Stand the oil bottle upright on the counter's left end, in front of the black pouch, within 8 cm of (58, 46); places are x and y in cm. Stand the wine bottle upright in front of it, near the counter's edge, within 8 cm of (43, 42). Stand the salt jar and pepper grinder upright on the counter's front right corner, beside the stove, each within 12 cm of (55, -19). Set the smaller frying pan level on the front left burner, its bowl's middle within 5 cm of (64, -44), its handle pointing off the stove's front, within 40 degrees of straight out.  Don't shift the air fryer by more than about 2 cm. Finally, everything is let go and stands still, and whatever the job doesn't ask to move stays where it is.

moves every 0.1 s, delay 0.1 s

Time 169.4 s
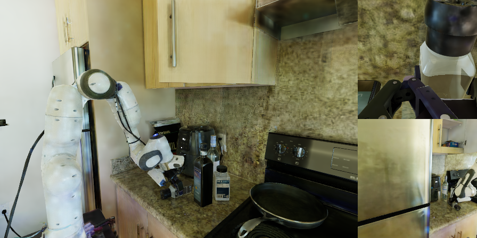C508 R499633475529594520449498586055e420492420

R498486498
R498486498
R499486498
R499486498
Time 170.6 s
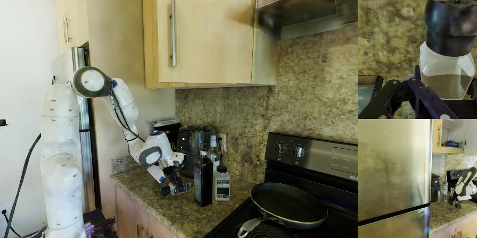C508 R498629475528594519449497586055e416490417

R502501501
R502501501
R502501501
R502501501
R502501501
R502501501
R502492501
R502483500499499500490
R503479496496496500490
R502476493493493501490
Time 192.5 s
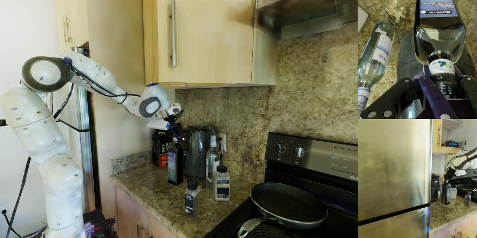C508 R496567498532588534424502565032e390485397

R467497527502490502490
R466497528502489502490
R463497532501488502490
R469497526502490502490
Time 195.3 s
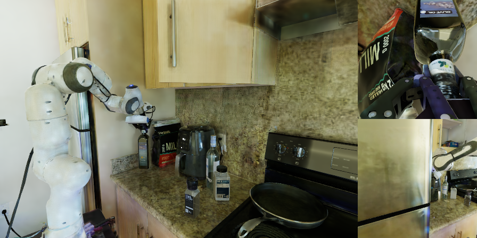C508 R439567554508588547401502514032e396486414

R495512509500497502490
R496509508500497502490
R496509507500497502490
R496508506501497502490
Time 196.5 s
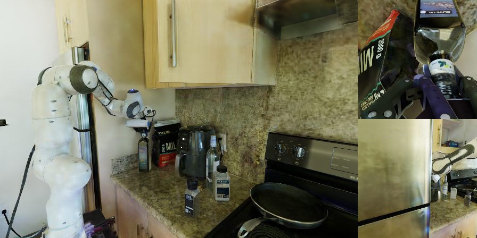C508 R439574556507588546401501513032e399487418

R495502502
R496502501
R497502501
hold
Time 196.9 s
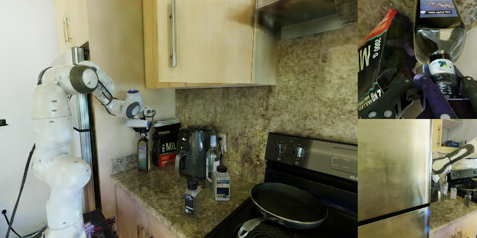C508 R437574557506588547401500512032e398487418

R501502499
R501502499
R501502499
R501502499
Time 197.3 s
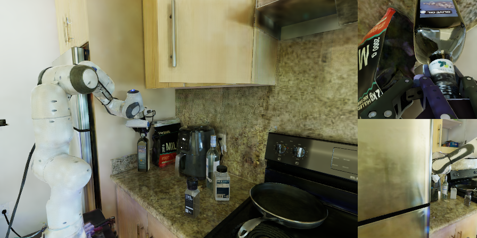C508 R437574557505588547401500511032e399487418

R501502499
R500502499
R500502499
R500502499
R500502499
R500502499499500500536
R500502499499500500536
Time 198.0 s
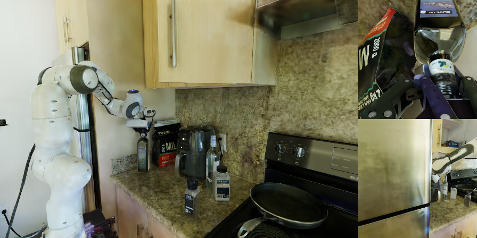C508 R437574557505588547401500511032e399487418

R500502499499500500536
R500502499499500500528
R500503499499500500519
R500503499499500500510
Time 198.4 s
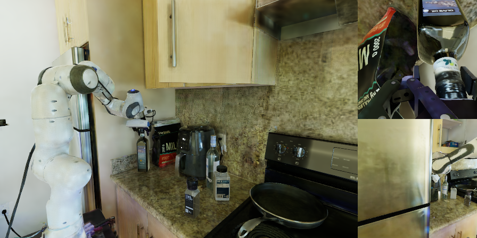C508 R437574557505588548401500511063e399487418

R500503499
R500503499
R500503499
R500503499
R500503499
R500502499
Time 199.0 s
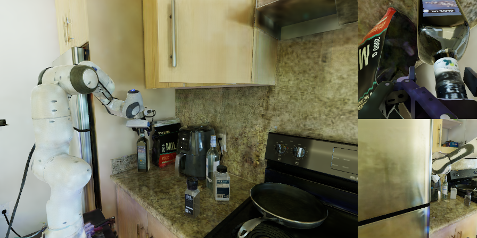C508 R437574557505588547401500511068e399487418

hold
hold
R499491493
R499481487
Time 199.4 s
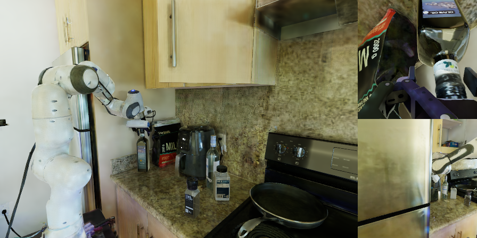C508 R437574557505588547401499511068e398487418

R500470479500500499519
R502460472501500499519
R511462468501500499517
R519469466502500500508
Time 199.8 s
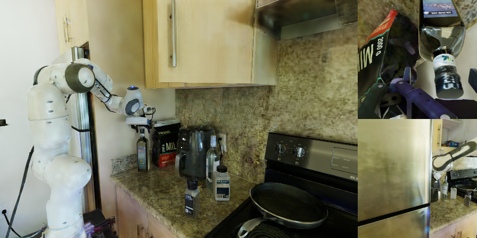C508 R438568554506588547401500512084e397486414

R529481466
R535490466503500501500
R537494468504500500500
R537496469504500500500
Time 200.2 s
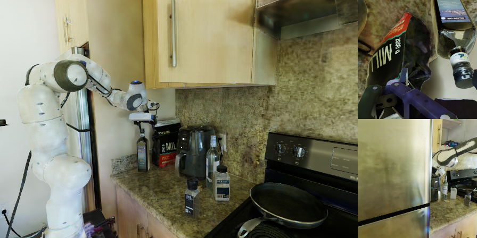C508 R447562545507588547401501512087e395485407

R536496469504500500500
R536495470505501500500
R524496477504500501500
R524496477505500500500
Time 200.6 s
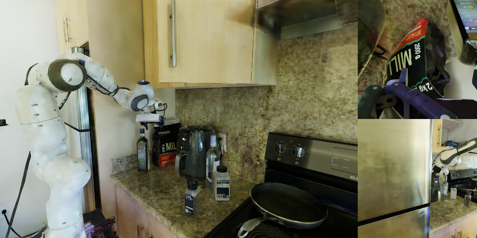C508 R460561537508587549401501514087e395485405

R526497476505500500500
R532497472505500500500
R525497477505501500500
R526498477505501500500
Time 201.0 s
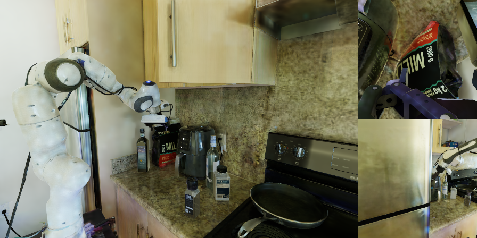C508 R469561531508586551401501514087e396485403

R527499477506500500500
R532499474506500500500
R525498478505500499500
R527499478505501499500
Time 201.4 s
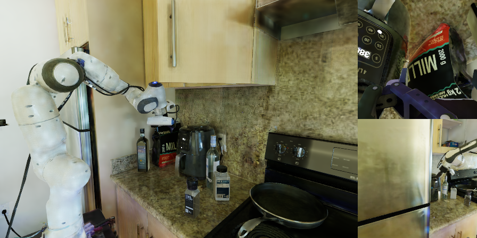C508 R479562524508584554401500515087e397485402

R527500478506501499500
R532501475506501499500
R526501479505501499500
R528501479505501499500
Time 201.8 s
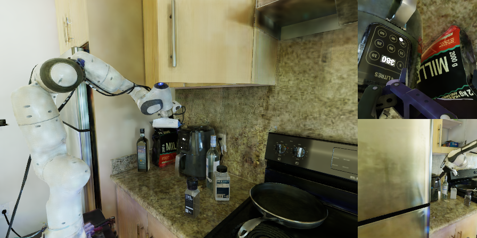C508 R488563518509582556401500516087e399485401

R530502479506501499500
R535504477506501499500
R529504481505501499500
R531504481505500499500
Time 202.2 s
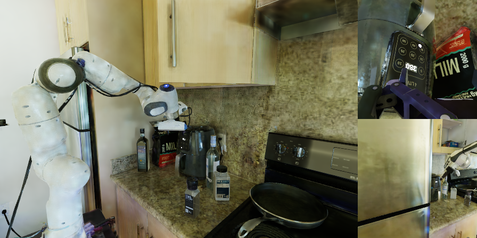C508 R496563511511580559402500517087e400485400

R533503482505500500500
R538502479506500500500
R532500485505501499500
R535499485505501499500
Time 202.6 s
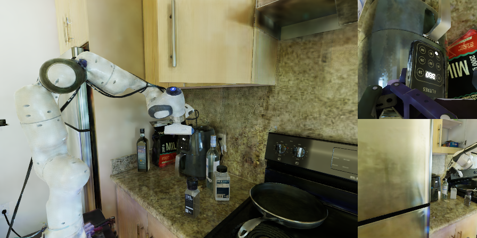C508 R505565503511578562402500518087e402486400

R536499485506501499500
R542500482507500499500
R535500485505500499500
R538500484505501498500
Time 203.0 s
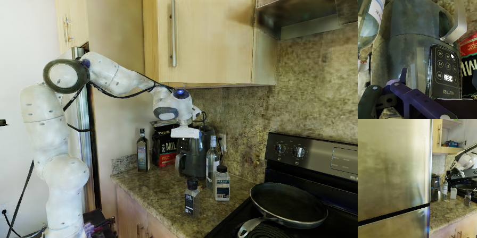C508 R514566497512575565402499519087e405486402

R539498485506501498500
R544498483507501498500
R536498486505501498500
R539498485505501498500
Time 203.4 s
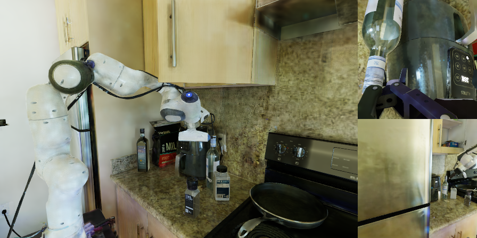C508 R523567491513572568402499520087e409487405

R539497486505501498500
R540496486506501498500
R539496486506501498500
R535496489505501498500
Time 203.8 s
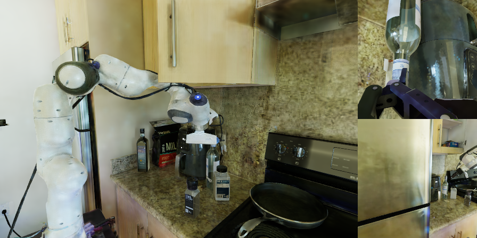C508 R532566486514570570402499521087e413488408

R530496493504501498500
R526496495504501498500
R522496497504500498500
R520496497504500498500
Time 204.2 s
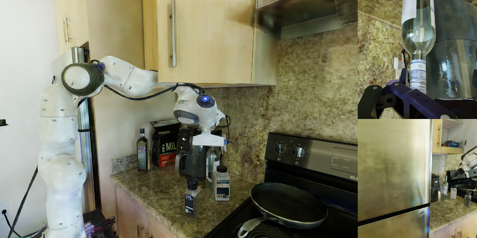C508 R539566483515568572402499521087e417489411

R518496497503500499500
R518496497503501499500
R517496497503501498500
R516497498503501498500
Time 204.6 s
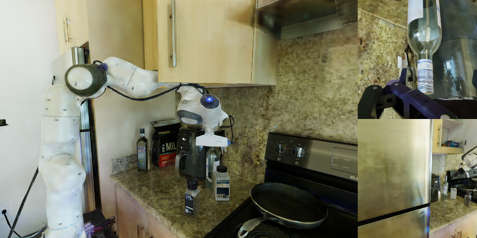C508 R542566481515567573402499521087e419490412

R513497499503501498500
R511497500503501499500
R509497501503500499500
R508497501
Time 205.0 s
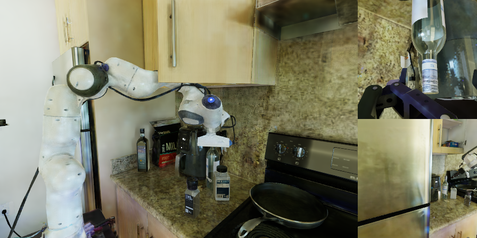C508 R544566481516567573402499521087e420491413

R508497500
R508497500502501499500
R507498500
R504499501
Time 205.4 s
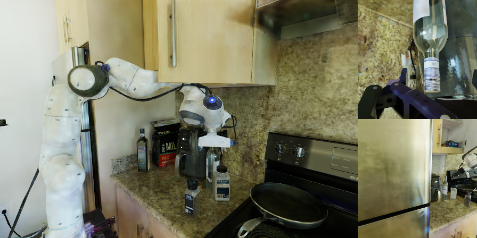C508 R545565481516566574402499522087e421491413

R502500501
hold
hold
hold
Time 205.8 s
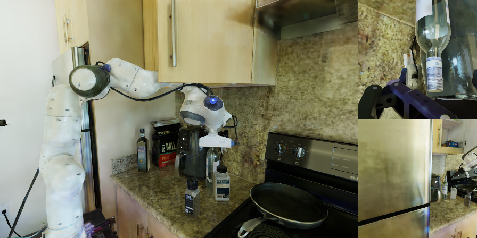C508 R546565481516565574402500522087e422491414

hold
R500503509501500500481
R502506517501500500481
R504512530500500500483
R507517539499500499493
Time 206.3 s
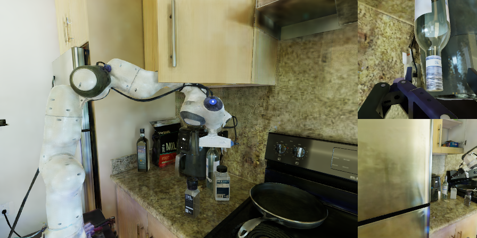C508 R546565483516564575402499522071e422492415

R508515532
R511516531
R512514529
R510510521
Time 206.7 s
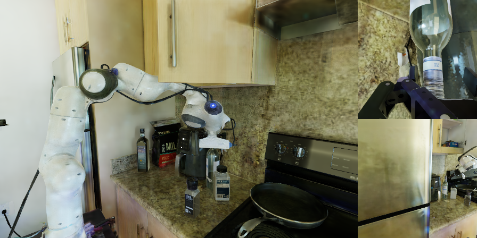C508 R547570493514564575402498520068e426494419

R509508519
R508507517
R507504513
R506503509
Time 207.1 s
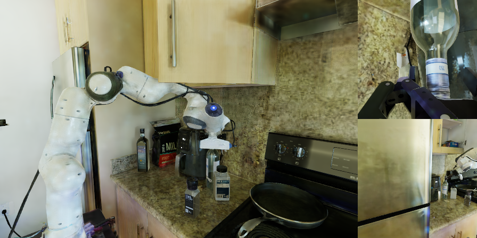C508 R548572498514564575402499520068e428496423

R505502505
R504501503
R503500502
R503500502
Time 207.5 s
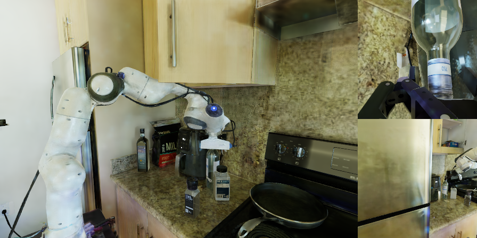C508 R549573499515564575402499520068e429497424

R502500502499502500460
R500500502500501500460
R500500501500501501460
R500501500500501501460
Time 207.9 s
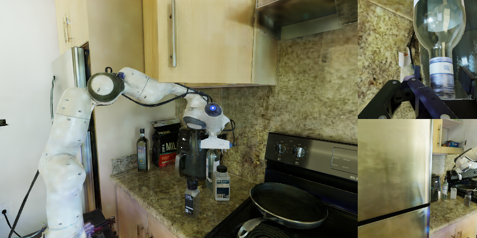C508 R550573500516565575402501521051e428497424

R500501499500501501460
R499501499500501501463
R499500500500500500471
R499500499500500500470
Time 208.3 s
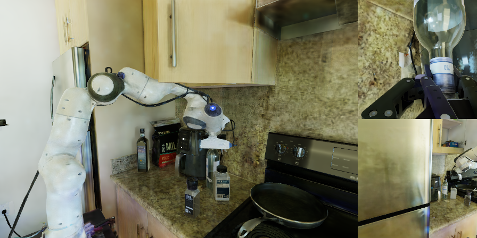C508 R550573500517565574402500522030e428497424

R499500499500500500470
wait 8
R499492500
R499484500
R499476499
R499469500
R499469500
R499470501
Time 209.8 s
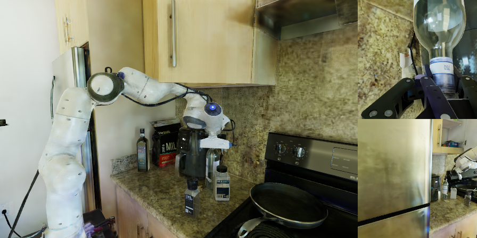C508 R550572500517565574403499523030e428496424

R499472501
R499475501
R499477501
R499477501
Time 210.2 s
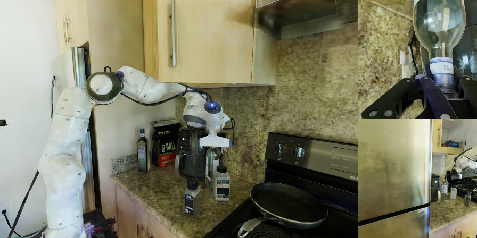C508 R550570500517565574403499523030e428496423

R499479501
R498485500
R498493500
hold
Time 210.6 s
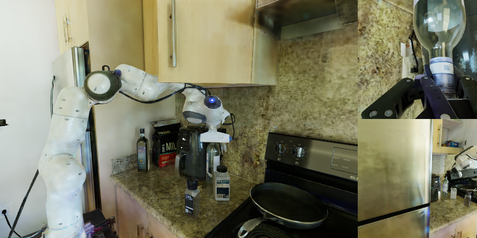C508 R550564500517564574403501522030e426495422

R500504500
R500505500
R501505500
R501504500
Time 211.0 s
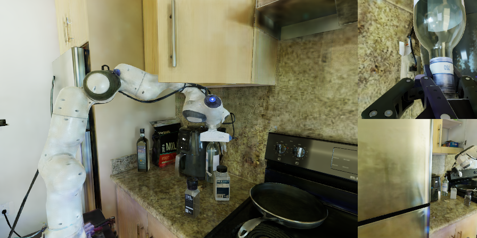C508 R549564500517564575402500522030e426495422

R501504500
R501503500
R501502500
hold
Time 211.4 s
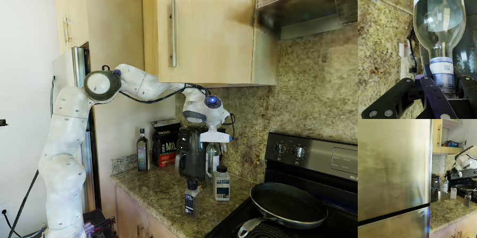C508 R549565500516565574402500522030e426495422

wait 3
R494499494500498500490
R486499488500496500490
R472499482500493500490
R460498476500490500490
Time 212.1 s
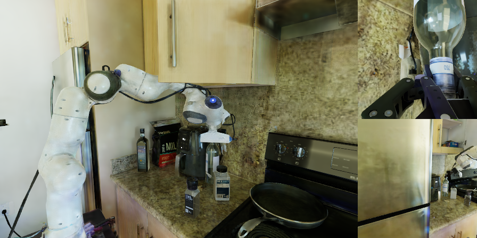C508 R549566499515565574402500521030e426495421

R456496476501490499490
R449493479502488499490
R444493483502487499490
R439493486502486499490
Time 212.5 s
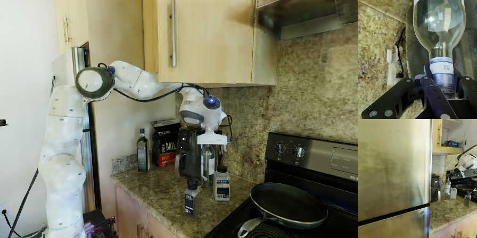C508 R540566493509566574401499512030e422492417

R451494489502489499490
R449494496502488499490
R447494502502487499490
R441495506502486499490
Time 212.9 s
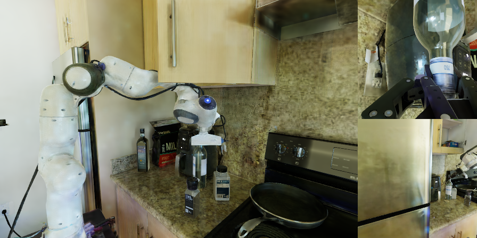C508 R528566490501566575400499502030e417489411

R451495506502489499490
R451494509502489499490
R450494511502488498490
R445494514502487498490
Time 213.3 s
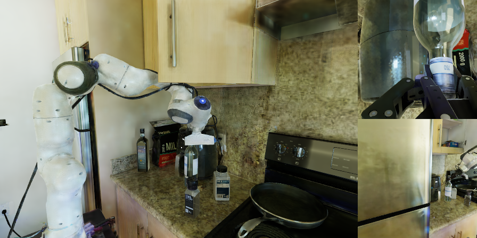C508 R515566492492566575400498492030e412487407

R454494511502489498490
R453494513502489499490
R452494514502489499490
R449494516502488499490
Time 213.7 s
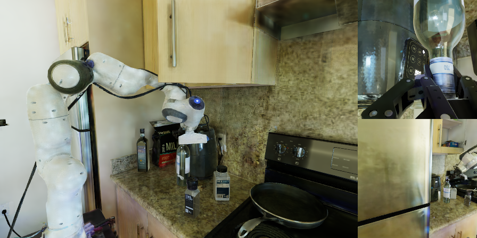C508 R504566497485565574402498482030e409487404

R457494513501490498490
R456494514501490498490
R455494515502489498490
R451494517502489499490
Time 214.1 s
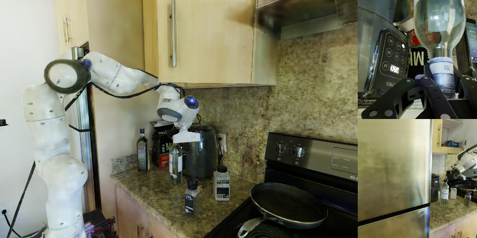C508 R493566502478566572404498473030e406486403

R459494513502491499490
R457494514502490499490
R456494514502490499490
R451494517501488499490
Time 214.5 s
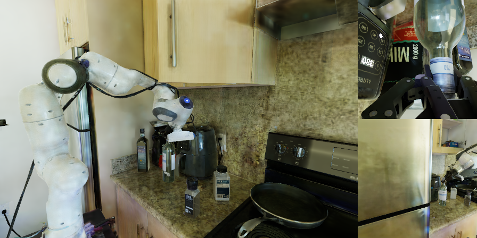C508 R482566508472565570407498464030e404486402

R459495513501490499490
R458495513501490498490
R456495513502490499490
R452495514502489499490
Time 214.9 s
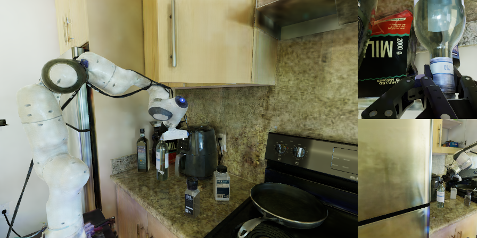C508 R471566513466565567410498456030e403486401

R460494511502491499490
R458494511502491499490
R456494512502490499490
R451494513502489499490
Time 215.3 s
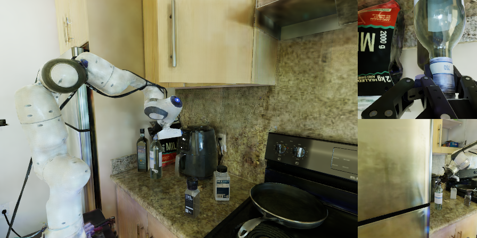C508 R461566518460566564414498448030e401485401

R459494510502491499490
R458494510502491499490
R457494509502491500490
R452494511502490500490
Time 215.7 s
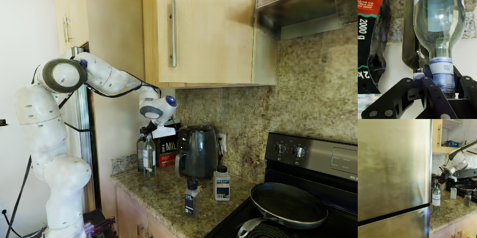C508 R449566523455566560419499441030e400485401

R460494508502491500490
R458494508503491500490
R456494508503491500490
R451494509503490500490
